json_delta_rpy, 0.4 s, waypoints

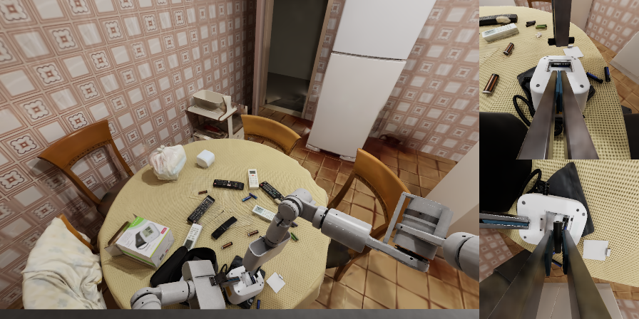R 345 -52 94, -14 26 -96, 55 -78 -29, 10. L 317 16 77, 33 -73 -60, -91 -41 0, 0. Base. Camera 56 -1 879, 75 0 -66, 0 -100 0

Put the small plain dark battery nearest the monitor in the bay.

{"right": {"position": {"x": -1.7, "y": 3.2, "z": -9.2}, "rotation": {"roll": 0.8, "pitch": 1.4, "yaw": -5.6}, "grip": 0.03}, "left": {"position": {"x": 0.0, "y": 0.1, "z": -0.1}}}
